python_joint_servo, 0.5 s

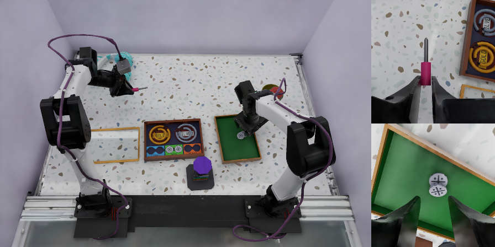R joints 17 97 64 -50 16 71, 299 -226 53, 19 -23 -95, -82 -58 -2, 44. L joints 7 114 93 -55 58 72, 429 227 145, 23 -83 -51, -96 -27 2, 14. Camera -170 24 964, 48 -1 -88, 0 -100 1
right.servo_j([0.300, 1.691, 1.110, -0.865, 0.281, 1.245])
right.gripper.move(0.044)
left.servo_j([0.115, 1.988, 1.628, -0.953, 1.016, 1.255])
left.gripper.move(0.014)

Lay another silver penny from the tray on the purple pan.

right.servo_j([0.309, 1.728, 1.028, -0.756, 0.281, 1.245])
left.gripper.move(0.000)
